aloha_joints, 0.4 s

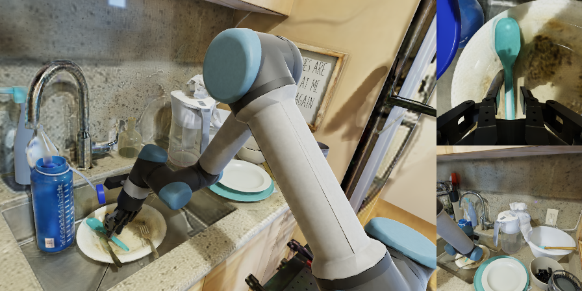R joints -180 -42 106 -165 -73 -11, 626 209 43, 17 30 -94, 25 -93 -26, 29. Camera 36 528 666, 57 -72 -41, -72 -67 18
[-3.142, -0.724, 1.855, -2.877, -1.266, -0.199, 0.34]

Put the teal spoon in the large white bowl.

[-3.136, -0.694, 1.837, -2.895, -1.268, -0.192, 0.33]
